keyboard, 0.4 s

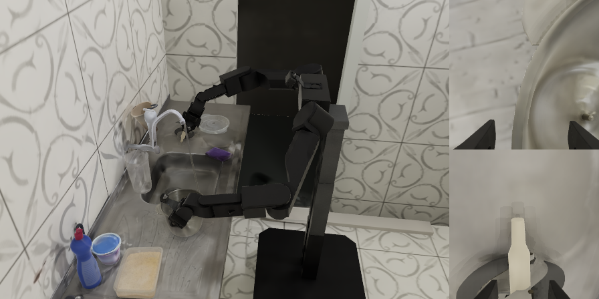R -210 1120 1827, -40 89 21, -90 -42 9, 29. L -195 1111 1128, -46 82 34, 39 -16 91, 43. Camera 1226, 0 56 83, 100 0 0

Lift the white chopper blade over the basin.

R> a9 f13 w5 i1 L> d19 r36 w4 k3 e9 l1 z2
